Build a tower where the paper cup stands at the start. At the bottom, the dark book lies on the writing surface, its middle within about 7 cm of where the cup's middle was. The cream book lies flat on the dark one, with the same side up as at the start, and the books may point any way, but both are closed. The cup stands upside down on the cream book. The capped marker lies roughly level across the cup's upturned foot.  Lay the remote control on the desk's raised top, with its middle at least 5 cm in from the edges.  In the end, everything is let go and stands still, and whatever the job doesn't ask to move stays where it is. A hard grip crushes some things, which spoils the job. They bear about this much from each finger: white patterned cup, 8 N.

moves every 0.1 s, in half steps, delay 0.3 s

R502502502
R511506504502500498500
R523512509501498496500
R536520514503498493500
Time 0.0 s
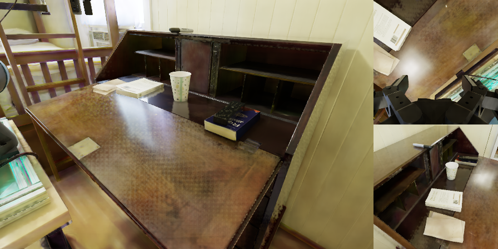C529 R423502410499600501510501401085

R546530520503496493500
R555538524504496491500
R562544527504494489500
R568550530503494487500
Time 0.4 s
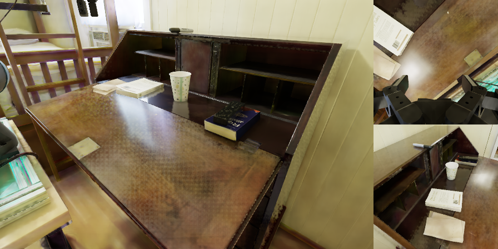C529 R428504412502600503511502401085

R573556533503494485500
R577560534505494485500
R577564534504494483500
R577568534506492482500
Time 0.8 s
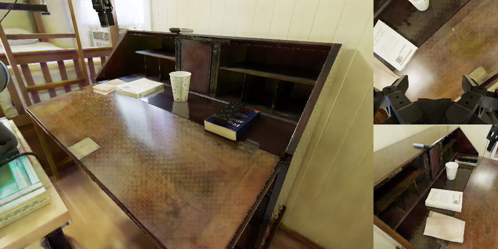C529 R440511417511599505515504401085

R573570535506492480500
R573572533506492480500
R566572530503494479500
R562572529503494479500
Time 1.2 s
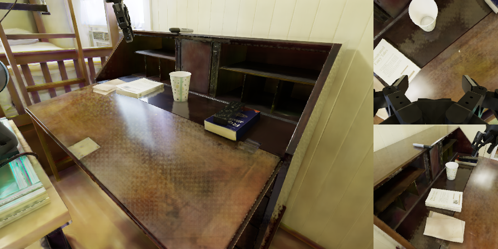C529 R453520422521597509518505402085

R555572526505492478500
R548570524505492478500
R541568519505492478500
R533564517503494479500
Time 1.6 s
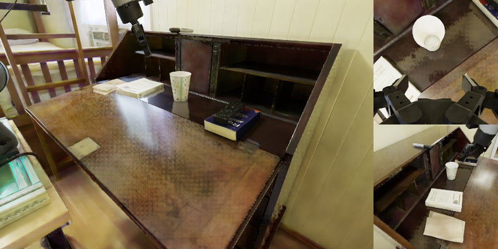C529 R468533429536592514524506403085

R528560514503494479500
R519556512503494479500
R514552507503494479500
R507548505503494479500
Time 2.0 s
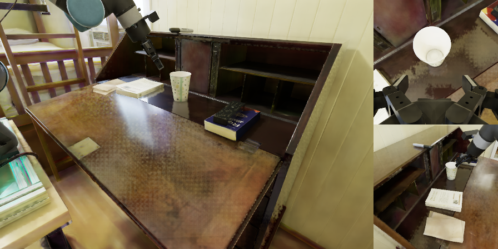C529 R475542433547586519529506404085

R503542503504494481500
R496538501502494483500
R492534500503496485500
R491530498501496485500
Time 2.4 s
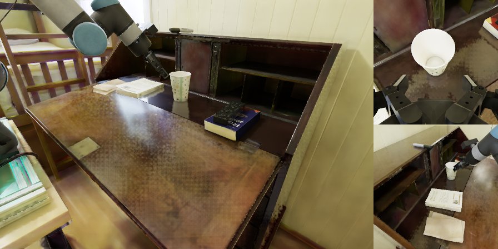C529 R479550435558578523533504406085

R489524496501496487500
R489520496501496487500
R487516495502498489500
R489514496500498492500
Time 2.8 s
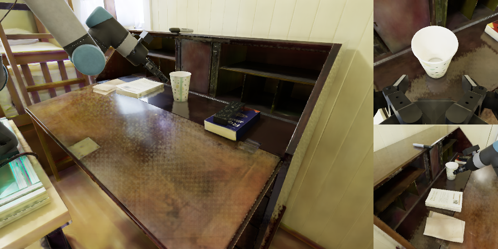C529 R479555435566570527536502407085

R489512496
R491510498
R493508497
R495508497
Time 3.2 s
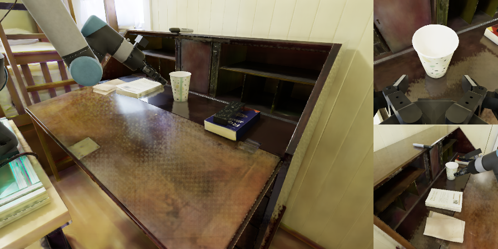C529 R478557435571564529537500407085

R495508497
R496506499
hold
hold
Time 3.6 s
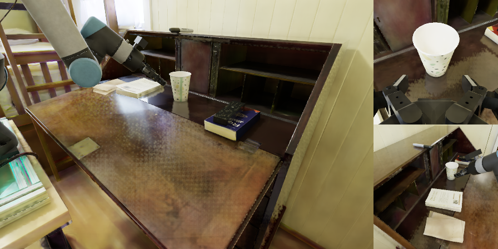C529 R477558435571565529538500407085

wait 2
R509504502504500491500
R520506506507500484500
R527510508510500479500
R527510510508500482500
R527510510508500480500
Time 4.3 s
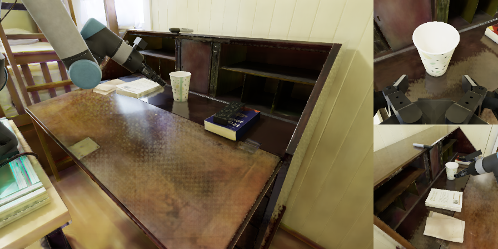C529 R478559435572562529538500407085

R529508512508500480500
R529508510508500482500
R527508512507500484500
R527510510504500489500
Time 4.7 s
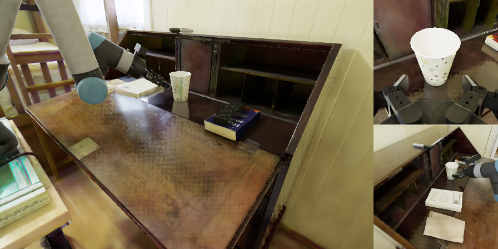C529 R482561436579552532538500407085

R527510512503500493500
R527510510
R527510512
R527510510
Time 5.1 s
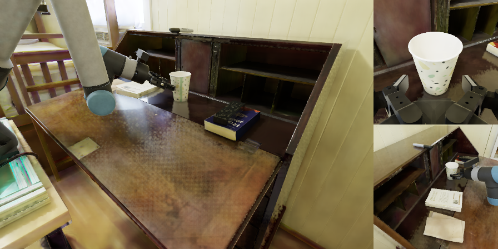C529 R487563438584543534538500407085

R529512510
R527510510
R527512510
R523510509
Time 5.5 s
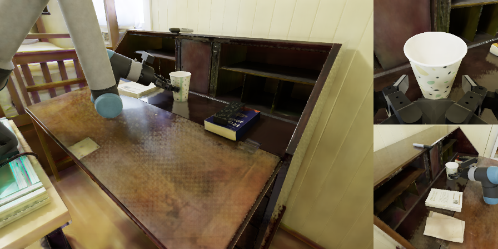C529 R491565440584543534538500407085

R523510509
R513504505500500500492
R509502502500500500492
R502490500500500500492
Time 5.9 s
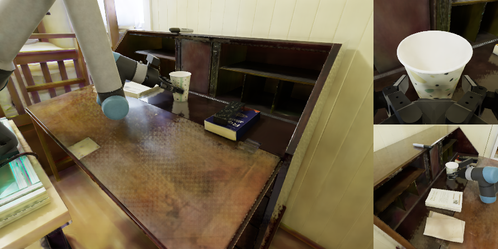C529 R495567441584542534538500407085

R502480502
R502466502
R505460503
R505436505
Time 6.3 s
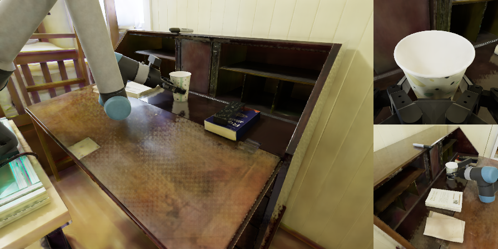C529 R496567442584543534538500407077

R508416506
R505434505
R503468503
R500496502
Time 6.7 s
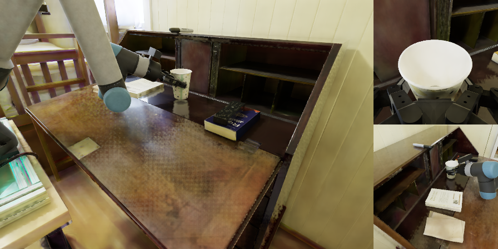C529 R497559442584543534538500407077

R500496502
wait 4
R502454502
R505408503
R505372503
R505374503
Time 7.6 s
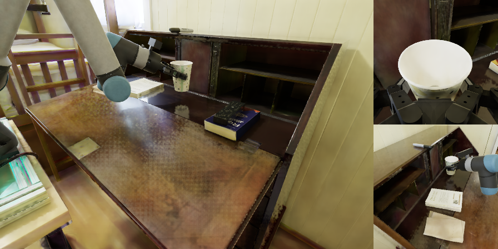C529 R497553443584543534538500407077

R502374502
R503374503
R508376506
R513378511
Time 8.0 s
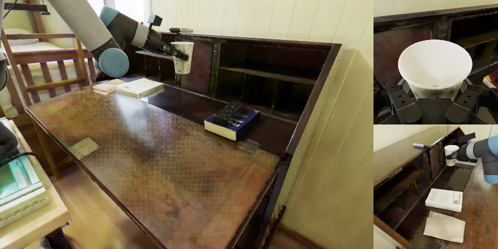C529 R498532443584543534538500407077

R526384525
R535390537
R543406546
R543420546
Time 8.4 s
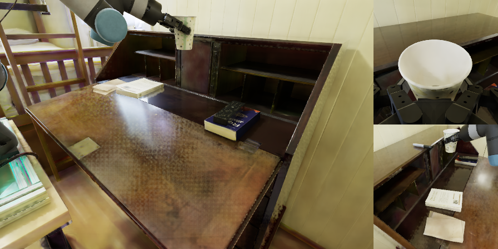C529 R500510445584543534538500407077

R535452537
R529478530
R518500516
R518506516
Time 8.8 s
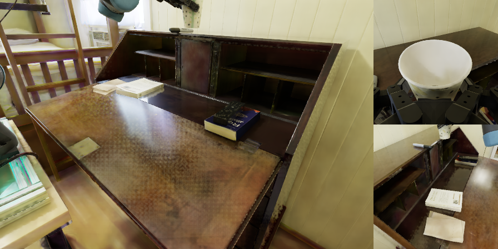C529 R507493453584542534538500407077

R518510516
R522512524
R522512524
R522512524
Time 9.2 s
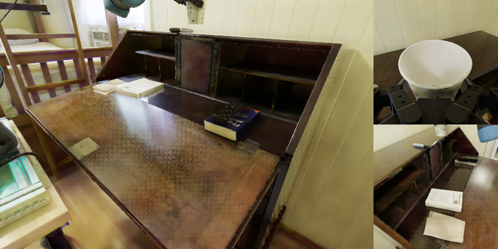C529 R511491456584542534538500407077

R523512521
R523512521
R523514521
R522514524
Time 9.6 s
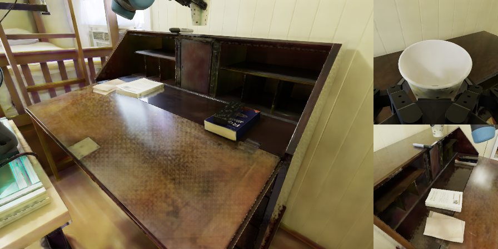C529 R514492460584542534538500407077

R522514524
R521514522
R521516520
R516520515
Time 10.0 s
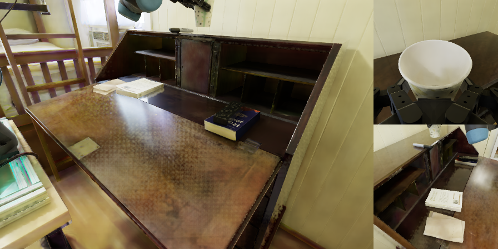C529 R518494464584542534538500407077

R513524511
R508528506
R505530505
R503532505
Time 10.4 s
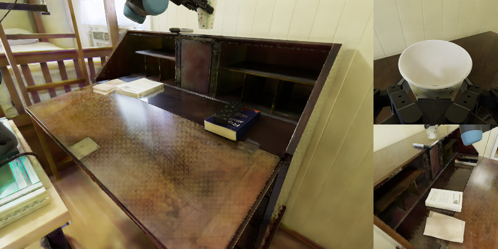C529 R521495467584542534538500407077

R505534503
R503526503500500500508
R502516500498500500508
R491510496498500500508
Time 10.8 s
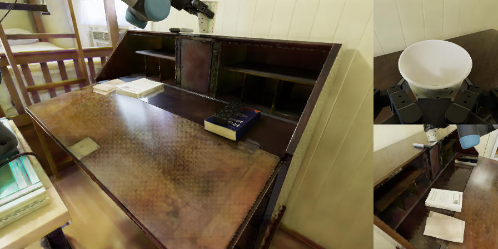C529 R522500468584542534538500407077

R482510492
R473506490
R473504488
R473504488
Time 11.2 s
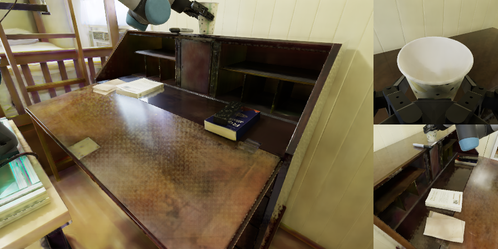C529 R522502468584542534538500407085

R473502488
R473496490
R473492490
R473490490
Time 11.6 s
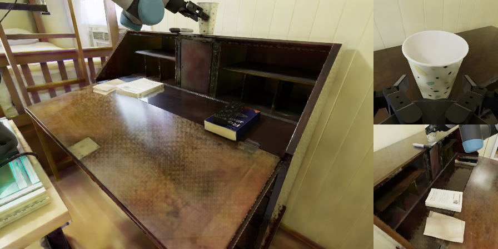C529 R517502466584542534538500407085

R477494491
R457474481
R435454474
R446458477
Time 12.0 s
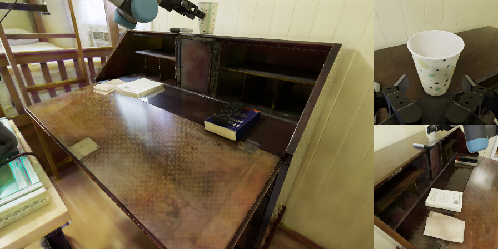C529 R512500464584542534538500407085

R475484491
R500504498
R500506498
R500506498
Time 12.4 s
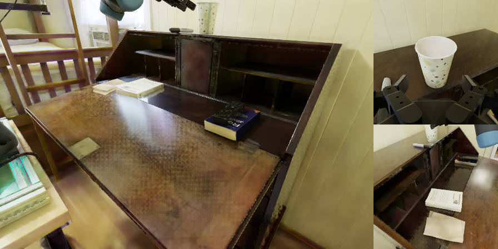C529 R504493461584542534538500407085

R500506500
R500504500
R500504500
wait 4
R505506497498500500500
R519520485491498504500
R540540468481496508500
R560560449471492515500
R575574432465490518500
R582588412460486523500
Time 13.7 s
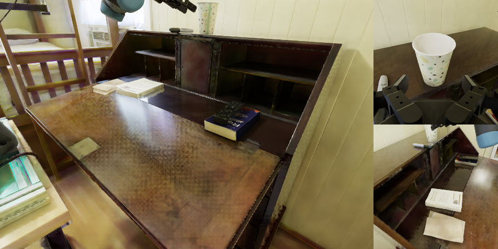C529 R505495460584543534538498407085

R585598395459482526500
R583606379460478532500
R575606368465474535500
R564604358471472535500
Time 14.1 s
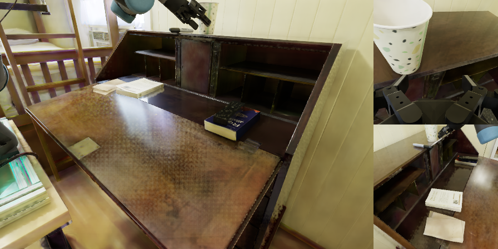C529 R518510446574561527546483413085

R551600353477472536500
R538594352483472535500
R527584358491472535500
R517572367498472529500
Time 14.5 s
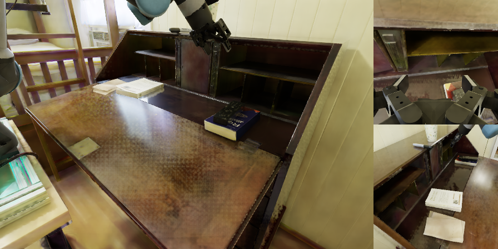C529 R531530422555581522564477426085

R510558381504476526500
R501546397505480521500
R499534416506484517500
R500524436507488511500
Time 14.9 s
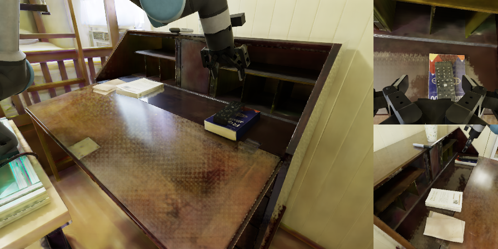C529 R535546397532591525579489440085

R501512461505494505500
R502504483
R503498495
R504498499
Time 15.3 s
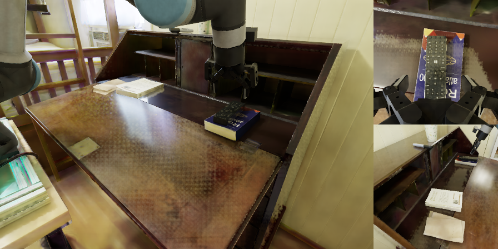C529 R534552383520593531585499447085

R504498499
hold
R502496500
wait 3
R501508504
R502518508500504500500
R502528510
R501530512500506500500
R499532513500504500479
